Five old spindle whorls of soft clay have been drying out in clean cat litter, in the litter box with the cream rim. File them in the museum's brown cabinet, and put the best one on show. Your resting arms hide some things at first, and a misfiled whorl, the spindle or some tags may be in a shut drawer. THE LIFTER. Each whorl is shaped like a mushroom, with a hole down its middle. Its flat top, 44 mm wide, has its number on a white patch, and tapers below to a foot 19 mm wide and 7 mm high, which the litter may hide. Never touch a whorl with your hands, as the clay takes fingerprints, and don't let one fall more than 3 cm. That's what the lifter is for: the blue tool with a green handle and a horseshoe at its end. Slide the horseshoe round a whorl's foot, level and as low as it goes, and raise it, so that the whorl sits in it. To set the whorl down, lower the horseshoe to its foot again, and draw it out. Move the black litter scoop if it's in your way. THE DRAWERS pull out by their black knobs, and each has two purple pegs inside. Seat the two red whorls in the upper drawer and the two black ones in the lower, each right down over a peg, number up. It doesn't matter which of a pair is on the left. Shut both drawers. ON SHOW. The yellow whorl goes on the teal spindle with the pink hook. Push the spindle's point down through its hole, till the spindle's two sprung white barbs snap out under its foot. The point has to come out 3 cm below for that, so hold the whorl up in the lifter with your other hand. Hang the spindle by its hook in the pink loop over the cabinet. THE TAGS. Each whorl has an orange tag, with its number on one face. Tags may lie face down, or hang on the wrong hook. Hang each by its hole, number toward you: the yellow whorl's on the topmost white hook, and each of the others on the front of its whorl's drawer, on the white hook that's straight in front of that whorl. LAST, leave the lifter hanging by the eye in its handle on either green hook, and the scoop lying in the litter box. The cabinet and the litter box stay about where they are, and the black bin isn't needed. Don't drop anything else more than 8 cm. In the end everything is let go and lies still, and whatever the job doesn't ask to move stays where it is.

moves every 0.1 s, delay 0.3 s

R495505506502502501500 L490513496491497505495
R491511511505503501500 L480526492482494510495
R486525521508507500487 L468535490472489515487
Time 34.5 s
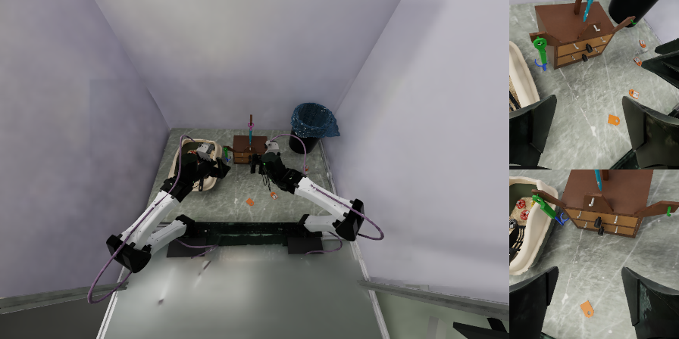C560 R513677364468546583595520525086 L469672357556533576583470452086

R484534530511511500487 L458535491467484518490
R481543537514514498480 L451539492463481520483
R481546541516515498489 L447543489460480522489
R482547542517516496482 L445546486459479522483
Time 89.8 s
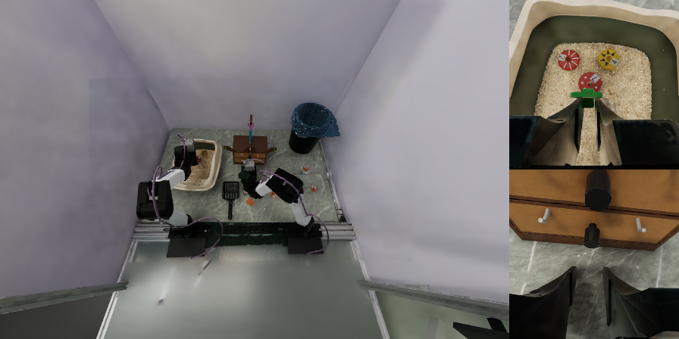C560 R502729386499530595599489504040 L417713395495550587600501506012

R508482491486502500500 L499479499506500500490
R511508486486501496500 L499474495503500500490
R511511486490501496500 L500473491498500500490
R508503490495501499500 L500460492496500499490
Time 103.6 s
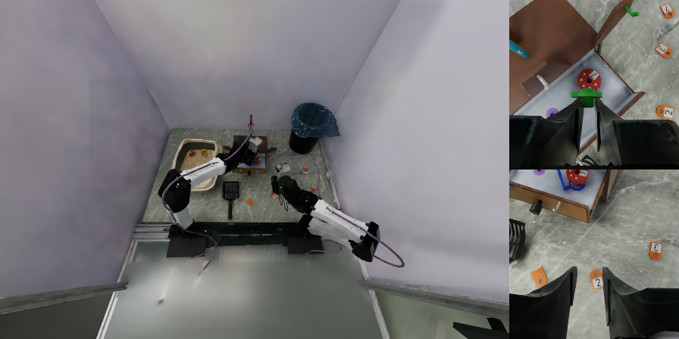C560 R535698348472550582594500533035 L509695384557552563574500433012

L482494485
L482490485
L485481487499500501490
L487472489
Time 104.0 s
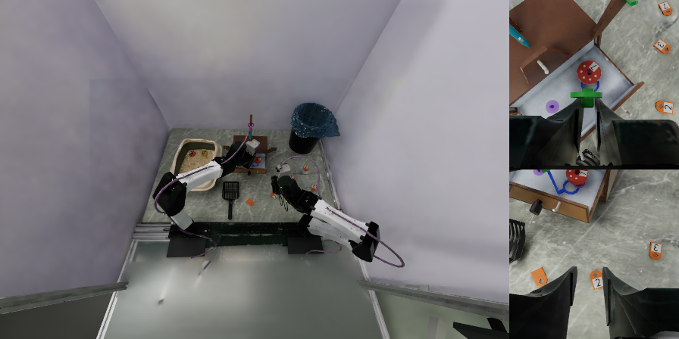C560 R535698348472550582595500533035 L506695380558551564574500433012

L491456494
L494441498503499498490
L476440497504494497490
L454450492503489497490
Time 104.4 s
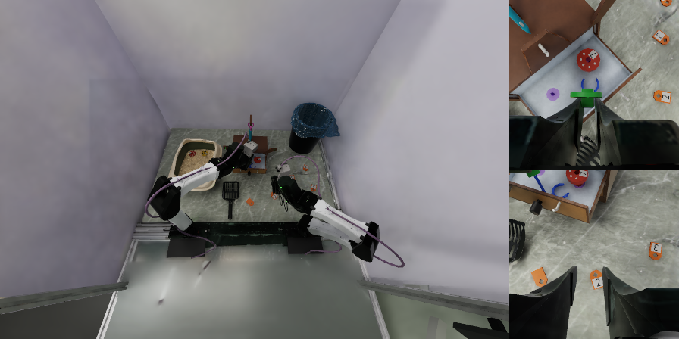C560 R535698348472550582595500533035 L503693376556555561574500432013

L428470489501483499490
L412484493500478500490
L405500496499475501490
L406508499498474502490
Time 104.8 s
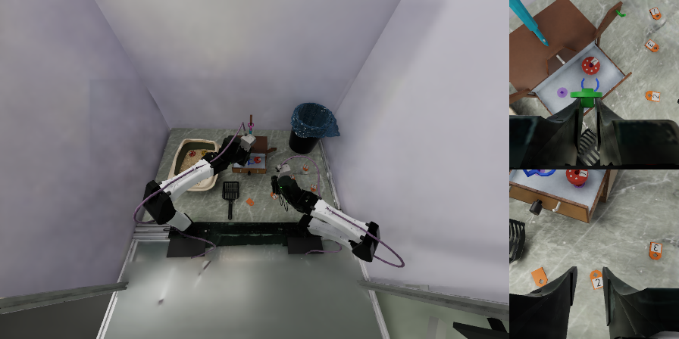C560 R535698348472550582595500533035 L496677375556550566576500435013

L409511504498474501490
L411510507499475501490
L413512511499475501490
L415513514500476501490
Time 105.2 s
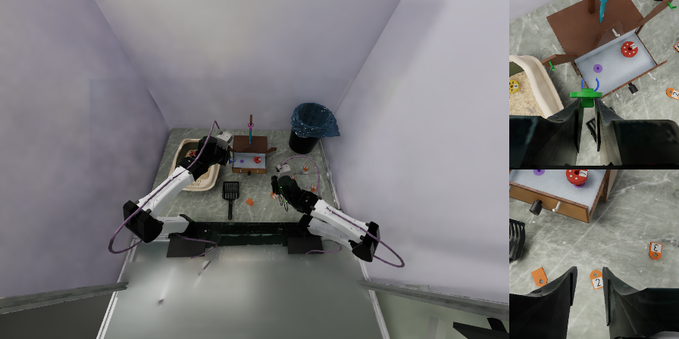C560 R535698348472550582595500533035 L468676374538551577590500455013

L419515518500478500490
L422516522501479500490
L426514530503480501490
L429516537504481502490
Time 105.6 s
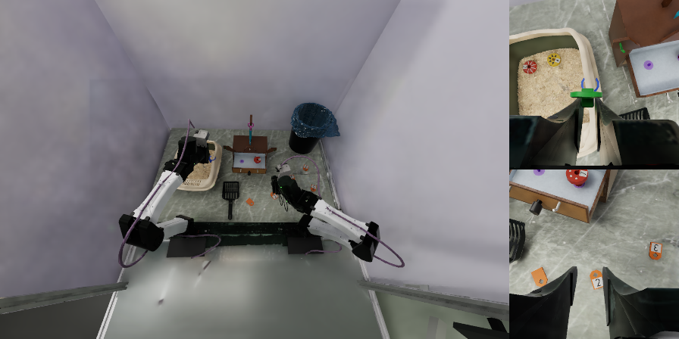C560 R535698348472550582595500533035 L440681379515554583599499483013

L438520537504484502490
L445520536506486502490
L463521528507491502490
L476525521507494502490
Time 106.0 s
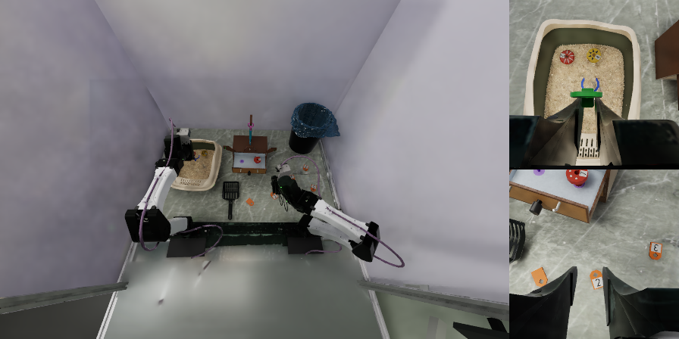C560 R535698348472550582595500533035 L418689387496556583600499506013

L487531512506497502490
L490534509505498502490
L491527508506498502490
L490519509506498502490
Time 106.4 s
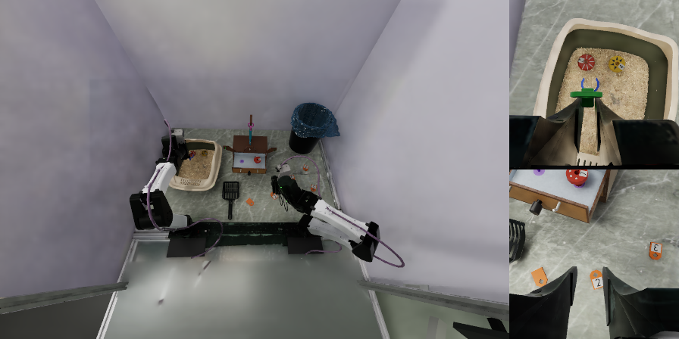C560 R535698348472550582595500533035 L410699393490556582599499512013

L490505508507498503490
L490496508507498503490
L491493506506498502490
L491494504505498502490
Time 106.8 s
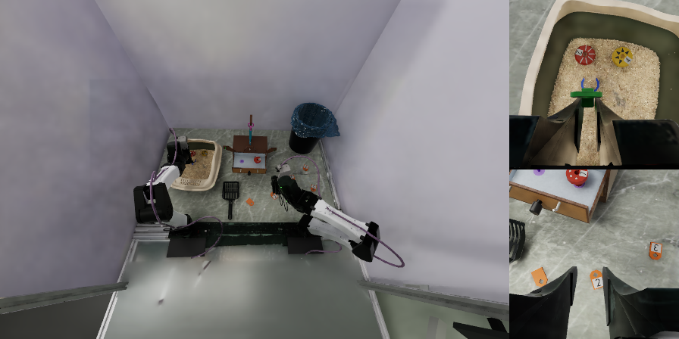C560 R535698348472550582595500533035 L410710393490556582599499513013

L492497502503498502490
L492498501503498502490
L492499500502498502490
L494499500
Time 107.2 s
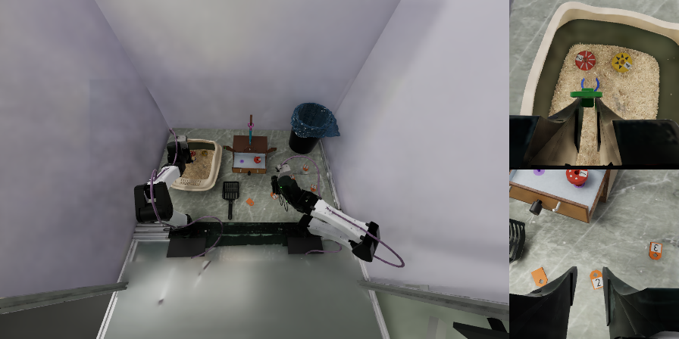C560 R535698348472550582595500533035 L410708395490553584599499513012

L496498500
L498498500
hold
hold
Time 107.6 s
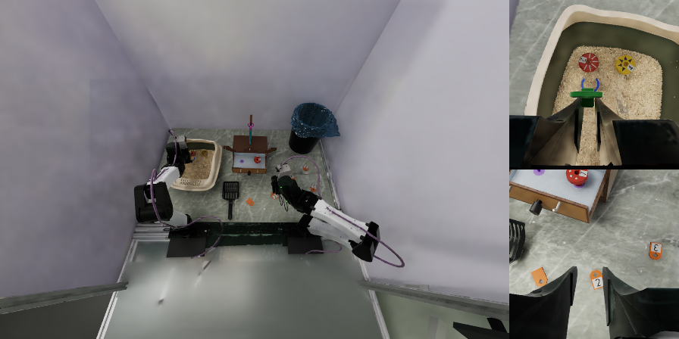C560 R535698348472550582595500533035 L408708395489551585599499514012

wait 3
L500505502
L499511505
L498516508
L497520510
L497518512
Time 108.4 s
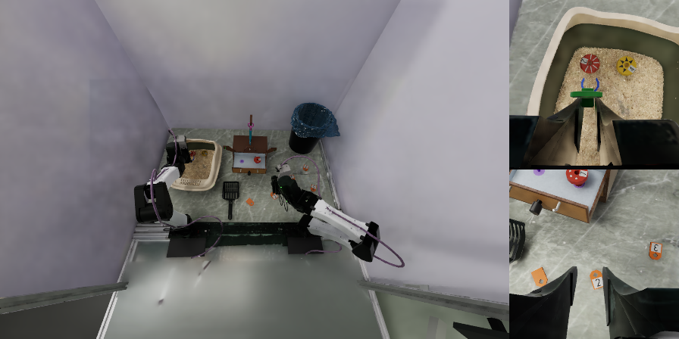C560 R535698348472550582595500533035 L408708395488551585599500514012

L497513513
L498508515
L498505517
L498501519
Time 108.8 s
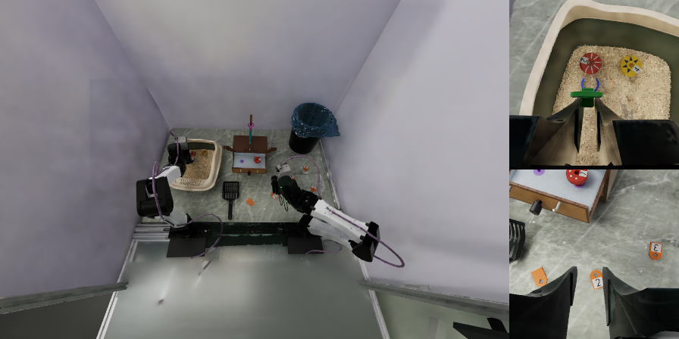C560 R535698348472550582595500533035 L407715398488553584599500514012

L498499520
L499499519
L500498518
L500498517
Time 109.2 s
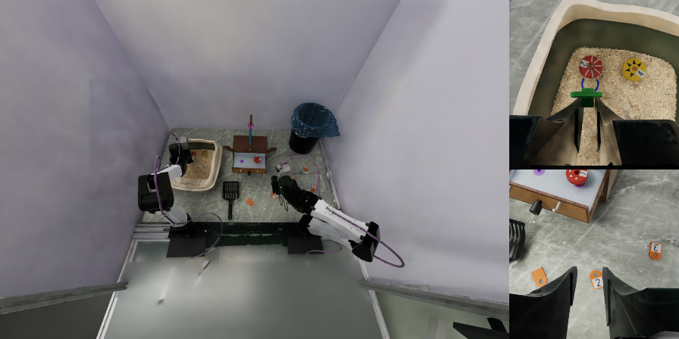C560 R535698348472550582595500533035 L406717401488552585599500514012

L501498517
L501498513
L502499510
L503499507
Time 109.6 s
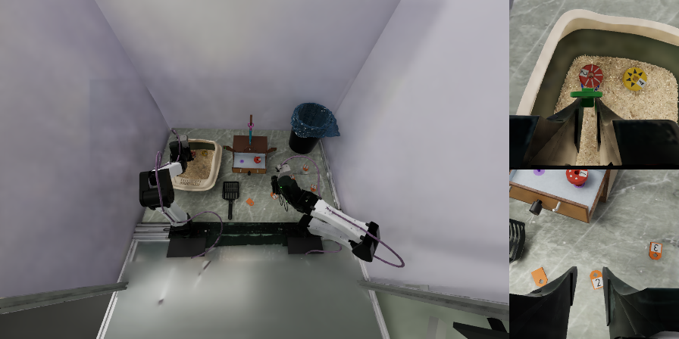C560 R535698348472550582595500533035 L406717405487551585599500514012

L503498506
L503498506
L503499506
L502499505
L502500502
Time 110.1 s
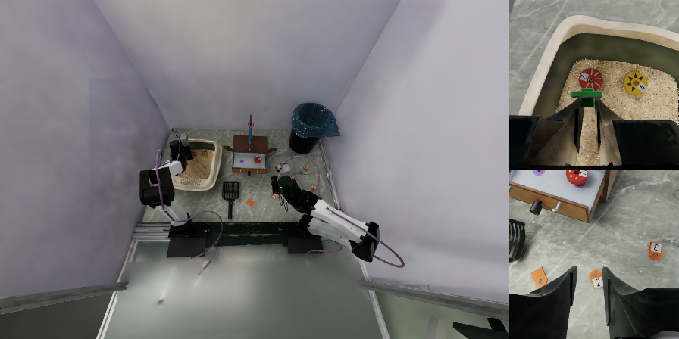C560 R535698348472550582595500533035 L405717406487551585599500515012

hold
hold
hold
hold
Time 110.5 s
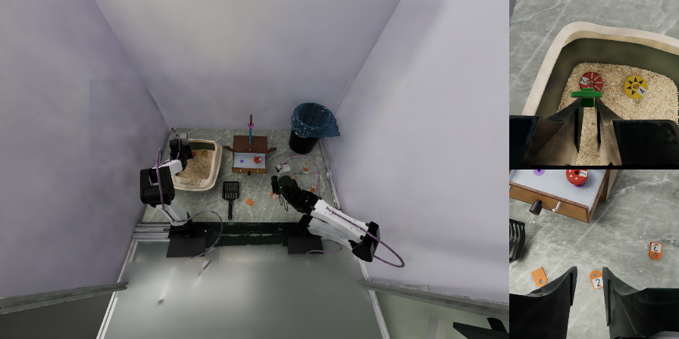C560 R535698348472550582595500533035 L405716407487551585599500515013

hold
hold
L500495501
L500491501502501500490
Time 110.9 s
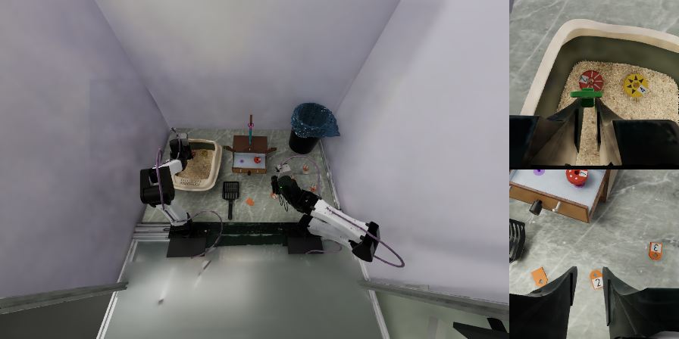C560 R535698348472550582595500533035 L405717407487552585599500515013

L500488501
L500486500504500500490
L500486500504500500490
L500486500504500501490
L500486500504500501490
L500486500504500501490
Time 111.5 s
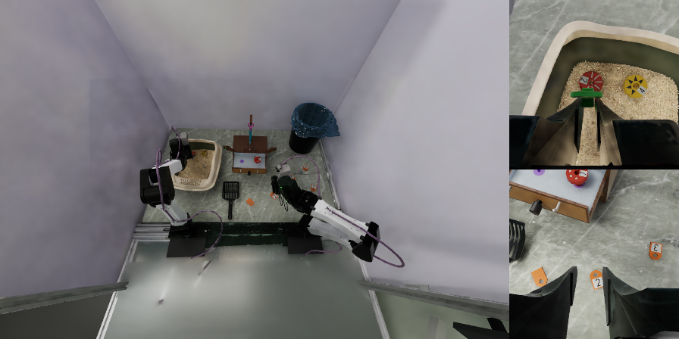C560 R535698348472550582595500533035 L405716407487552585599500515013

L500479499505500501490
L500471498506500501490
L501464493502500500490
L503461489498501499490
L503444490496500499490
L503429492496500499490
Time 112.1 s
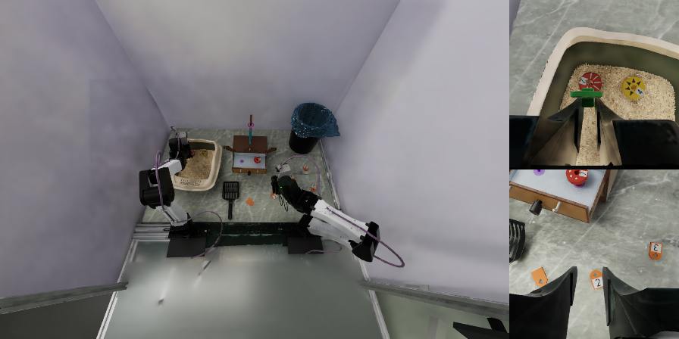C560 R535698348472550582595500533035 L405711407487549586599500515013

L513428484497504500490
L525435473497507500490
L542461456495512499490
L554479448493516499490
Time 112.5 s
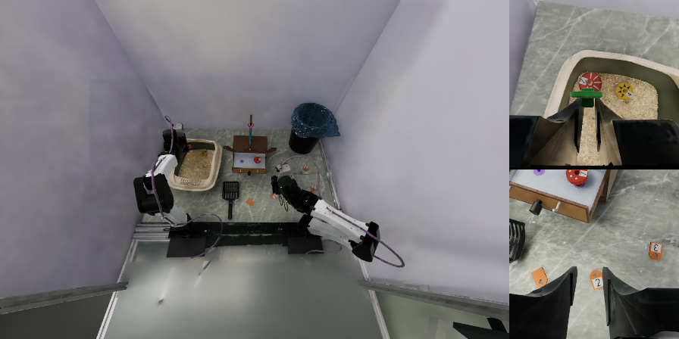C560 R535698348472550582595500533035 L405689408487548587599500514012

L561488447493519500490
L565494448494521500490
L567501452493522500490
L568505456493522501490
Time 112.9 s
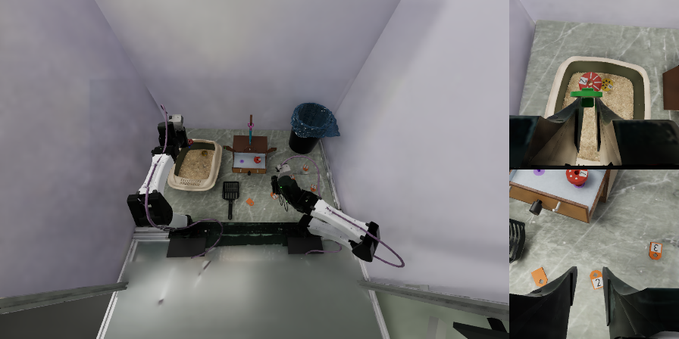C560 R535698348472550582595500533035 L418673396497547588600500503012

L569507462493522501490
L571508467494522502490
L570508473495521502490
L570505479497519501490
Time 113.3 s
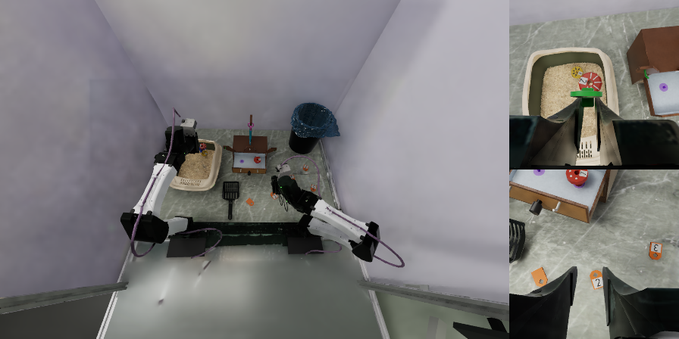C560 R535698348472550582595500533035 L441668383517548586598500480012

L569502488498518501490
L570502497499517500490
L560511508499513500490
L549520514500509500490
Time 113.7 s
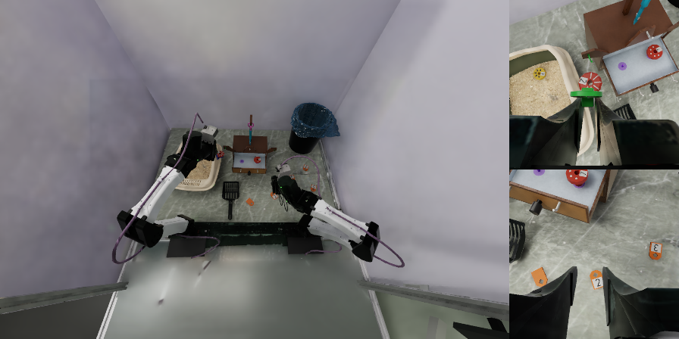C560 R535698348472550582595500533035 L464669375538551577590500456012

L534526521501504499490
L525527524503502498490
L519528524504500497490
L516531521504500497490
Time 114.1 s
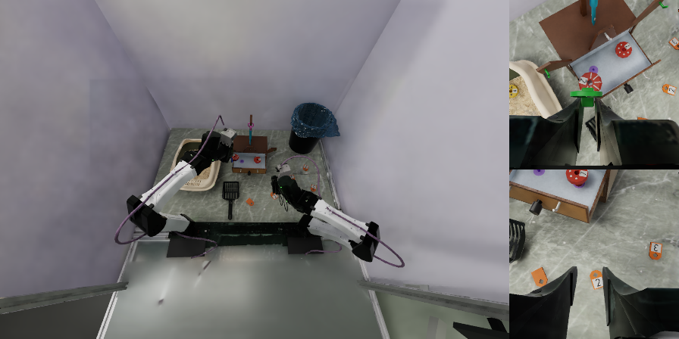C560 R535698348472550582595500533035 L481675377546555570583500444012

L512530515504500496490
L509526511505500496490
L506516507505500496490
L505507506505500497490
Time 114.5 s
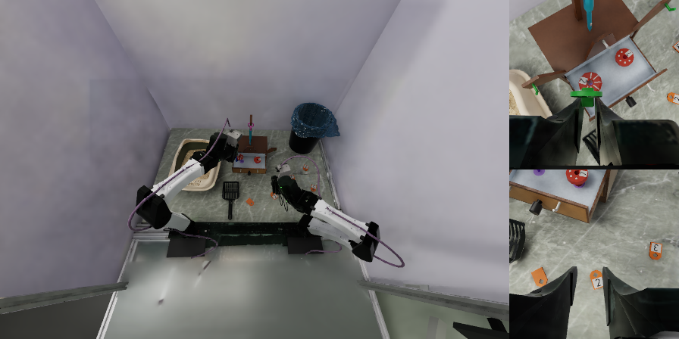C560 R535698348472550582595500533035 L485684382547553571583501444012

L504502506504500497490
L503503504503500498490
L502506502
L501508501
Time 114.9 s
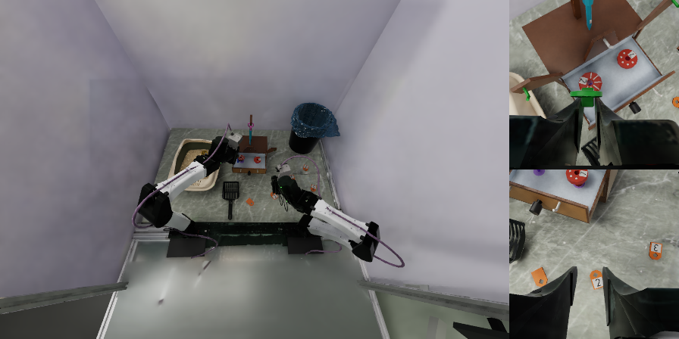C560 R535698348472550582595500533035 L485686383548549573583501444012

L501507500
L501504501
L501502501
L501502501
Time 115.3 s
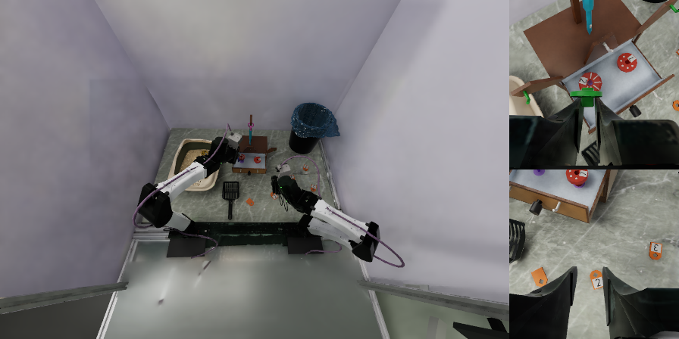C560 R535698348472550582595500533035 L486687384549548573583501444013

L501503500
L500503499
L500502499
hold
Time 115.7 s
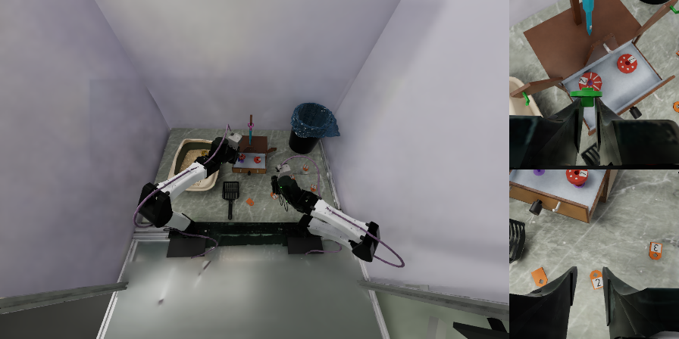C560 R535698348472550582595500533035 L486687384549547573583501444013

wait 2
L500503502498499501490
L499506504497499501490
L500509504497499502490
L500508504497499501490
L500505503497499501490
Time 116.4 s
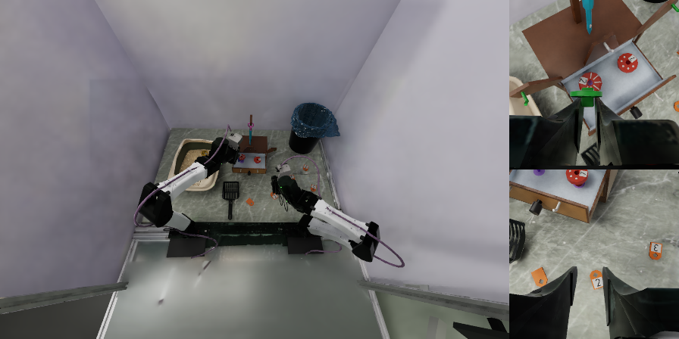C560 R535698348472550582595500533035 L486690384548549573583501444012

L500505502
L500506500497500501490
L500506499497500501490
L500504499
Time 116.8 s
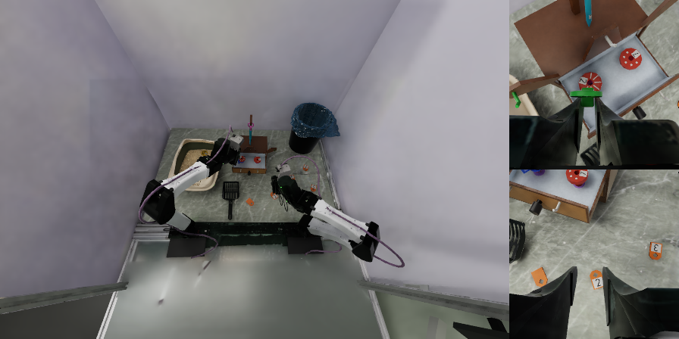C560 R535698348472550582595500533035 L486693385547552571583500444012

L499503499
hold
hold
hold
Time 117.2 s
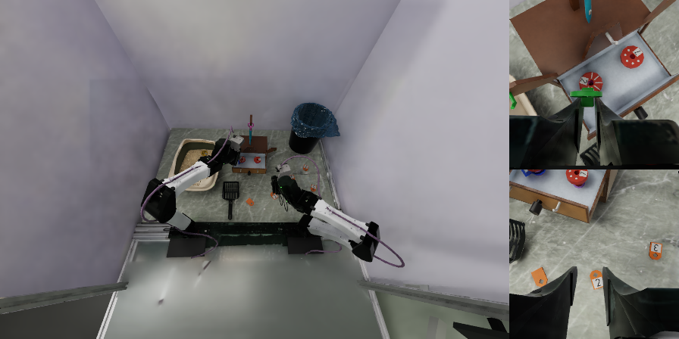C560 R535698348472550582595500533035 L487694385547553571583500444012

hold
R491500505504504501500 L498501495499499500490
R482499510507509503500 L497502492501499500490
R465507514510514503500 L494501487
R455516516510518504500 L491500483
R445521519512520504500 L488497480
R440518521514522506500 L487497480
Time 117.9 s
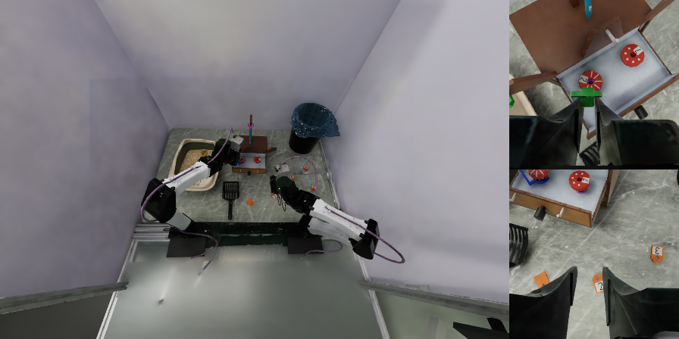C560 R530698349474546585595499530035 L486695384547553571584500445012

R442504523516522510500 L488492481
R447496522517521513500 L488486482
R465492518515518512500 L490476485499500500490
R479493513512515509500 L492469487498500501490
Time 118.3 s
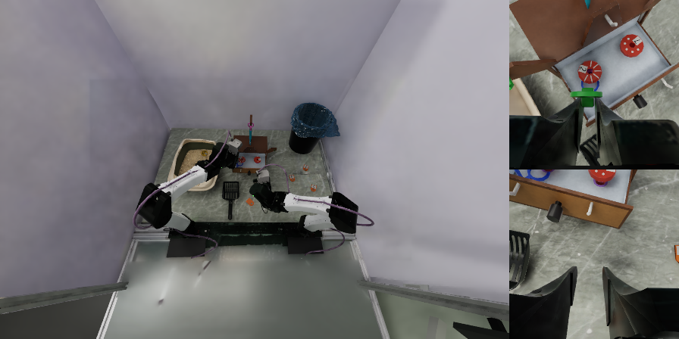C560 R509711354489541591598492515035 L483695379547553571583500445013

R493493508508511506500 L491455493499499500490
R500493505505508504500 L490439498502497499490
R503495503504505502500 L466441497502491498490
R503497501503504500500 L443451494501484499490
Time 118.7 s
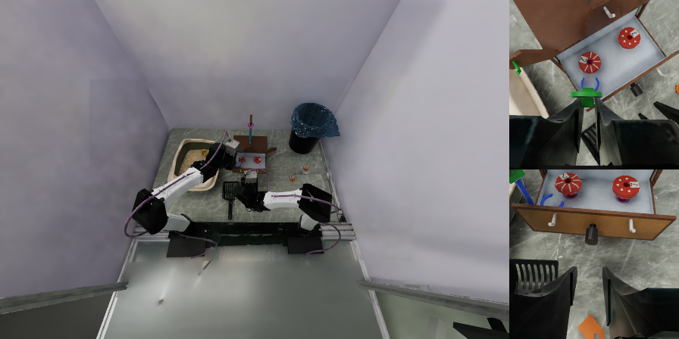C560 R500711357497531595600499504035 L481687376546554570583500445012

R503498501502503499500 L419472497500478500490
R504499500501503499500 L409486504499474501490
R503500500 L412502515500474501490
R503501499 L418517522499476501490
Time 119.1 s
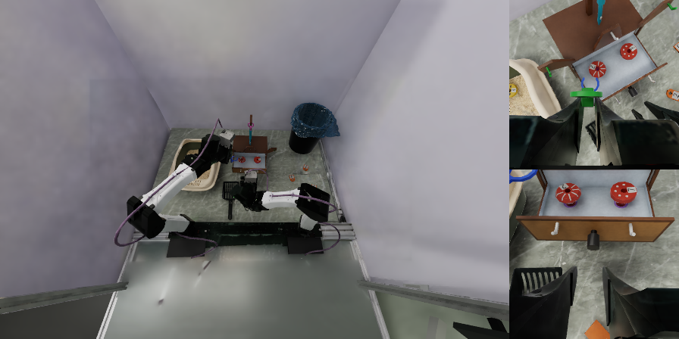C560 R500710358498529596600501501035 L470674376539552576589500454012

R503503499500500497500 L425532529499478501490
R503503499 L431534536501481500490
R502502499 L444535539503485500490
R502502499 L455535538504488500490
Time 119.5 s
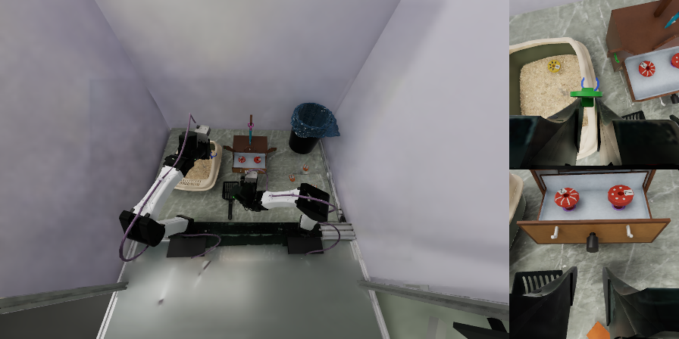C560 R501709358500528596600502499035 L443677382515554583598500482012

R502502499 L473533530506494500490
R502502499 L485530523507497500490
R502502499 L492530515507500500490
R502502500 L496531512506501501490
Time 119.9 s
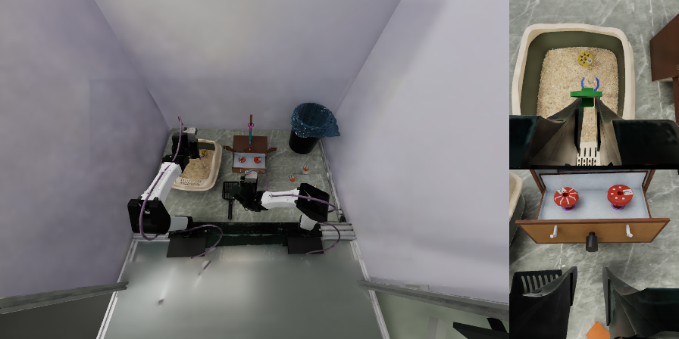C560 R501709358500528596600502499035 L426692391501557582600500499012

R502502500 L496525510506501501490
R501502500 L497519510506501501490
R501502500 L497506509507501501490
L497497509507501501490
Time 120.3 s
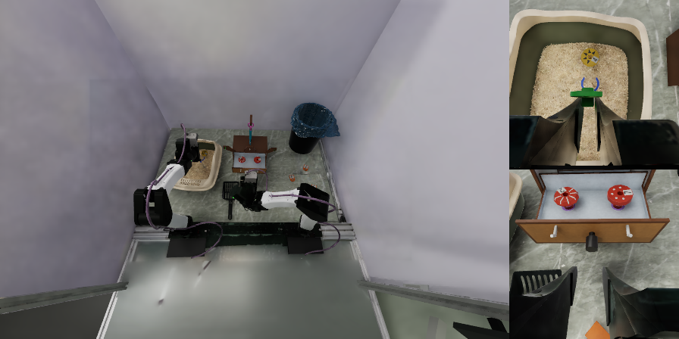C560 R501709358500528596600501500035 L425706393500557582600500500012

L496493507506501501490
L496494505504501501490
L496496503503501501490
L497498502
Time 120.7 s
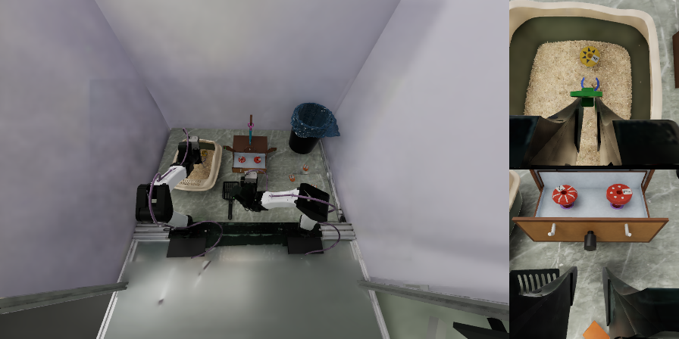C560 R501710358500528596600499500035 L425708395500554584600500500012

L497498502
hold
hold
hold
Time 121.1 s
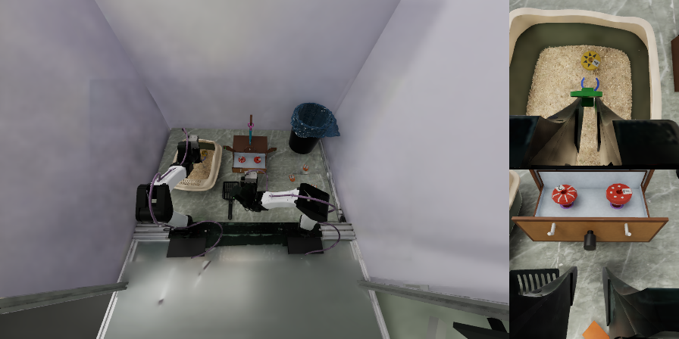C560 R501710358500528596600500500035 L425707395500553585600500500012

hold
hold
hold
hold
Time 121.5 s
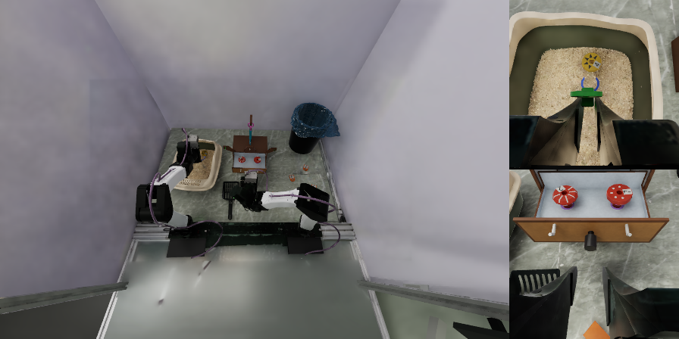C560 R501710358500528596600500500035 L425707395500552585600501499012

R500500509 L501506502
R501500519 L502513505499501500490
R501500528 L503517508
R501502535 L504519510
R499502537 L504513512
R495500537 L503508514
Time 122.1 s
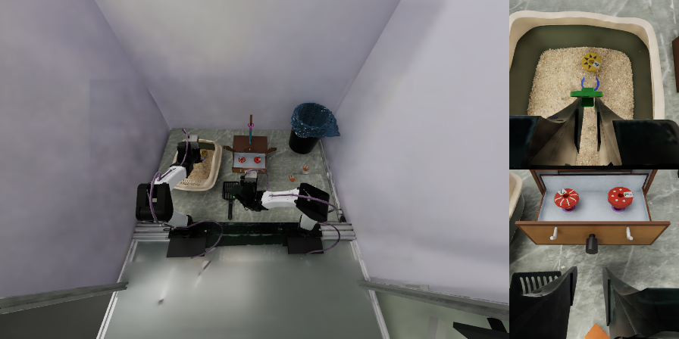C560 R501709361501528596600501499035 L425710396501553585600500499012

R493496543 L503505516
R492491551 L504502518503501500490
R492489558501498503500 L504498520504501500490
R492489561502498503500 L504497520
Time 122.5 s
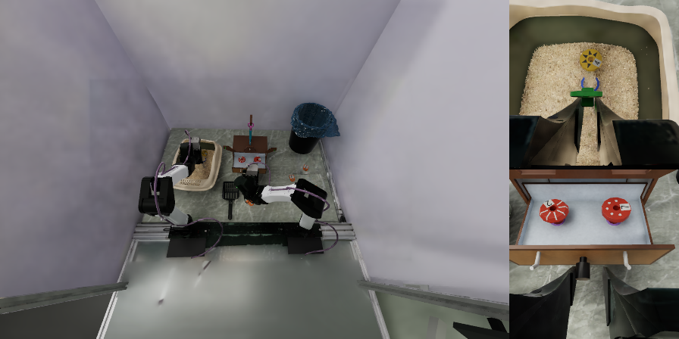C560 R503712371502529596600498498035 L425716398501555583600500499012

R491489557502498503500 L504497519
R491488553502497503500 L504496518
R491488542502497503500 L504496517
R491488535502496503500 L504496517
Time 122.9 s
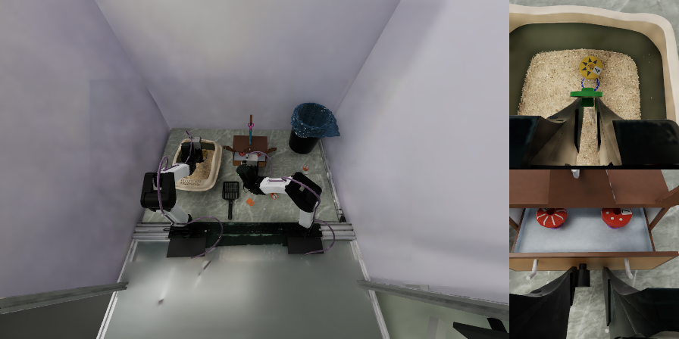C560 R504712387504530595600498497035 L425717403501553585600500499013

R491489523502496503500 L504496513
R491488516503497504500 L504496509
R491488512503497504500 L505496505
R492488511503498505500 L505496504
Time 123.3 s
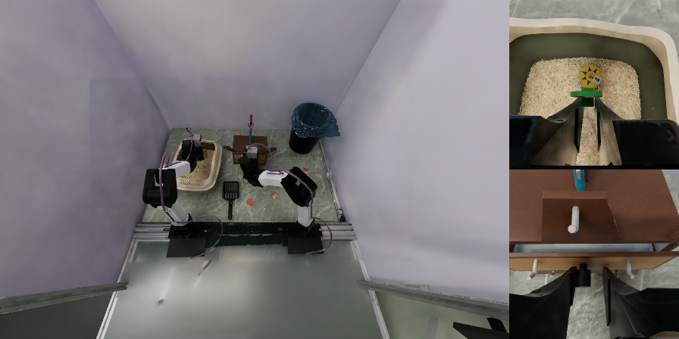C560 R503712396503531595600497497035 L424717407501552585600500499013

R492488511503498505500 L504497503
R493488510503499505500 L501498502
R493488510503499504500
R494489507503499504500
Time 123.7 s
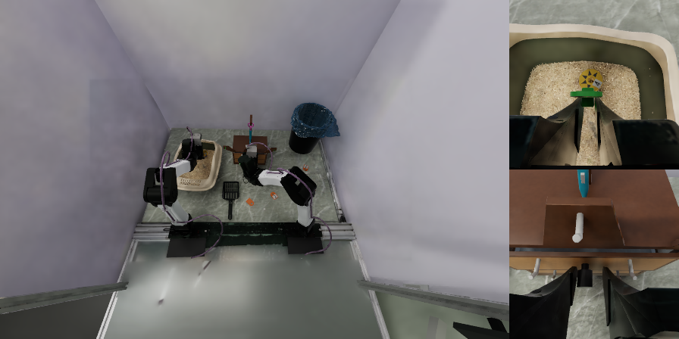C560 R503712397502531595600496499035 L424716408501552586600500499013

R496491505502499503500
R499494502
R499495502
R499495502
